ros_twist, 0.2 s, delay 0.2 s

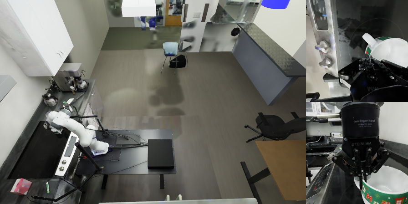R 537 -270 77, 4 -1 -100, 100 1 4, 5. Camera -718 854 1877, -1 -66 -75, -100 1 0

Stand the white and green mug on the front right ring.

twist: {linear: {x: 0.000, y: 0.002, z: -0.002}, angular: {x: -0.01, y: 0.01, z: 0.00}}
gripper: {position: 0.000}
